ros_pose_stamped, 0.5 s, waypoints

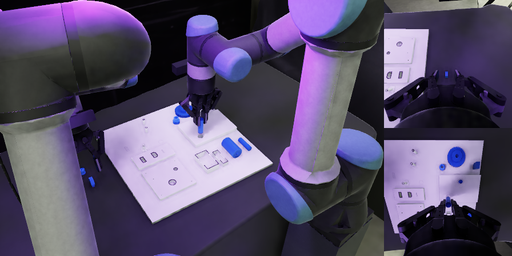R 416 -168 91, 0 0 -100, -13 -99 0, 14. L 474 168 57, -47 6 -88, 12 99 0, 43. Camera -272 427 835, 59 -48 -65, -63 -77 0
right_pose: {position: {x: 0.4161, y: -0.1680, z: 0.0907}, orientation: {x: -0.998, y: 0.064, z: 0.002, w: 0.001}}
right_gripper: {position: 0.0144}
left_pose: {position: {x: 0.4736, y: 0.1676, z: 0.0570}, orientation: {x: -0.060, y: -0.968, z: -0.016, w: 0.243}}
left_gripper: {position: 0.0430}

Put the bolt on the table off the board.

right_pose: {position: {x: 0.4165, y: -0.1681, z: 0.0981}, orientation: {x: -0.998, y: 0.066, z: 0.003, w: 0.001}}
right_gripper: {position: 0.0000}
left_pose: {position: {x: 0.4739, y: 0.1676, z: 0.0572}, orientation: {x: -0.063, y: -0.967, z: -0.015, w: 0.248}}
left_gripper: {position: 0.0431}
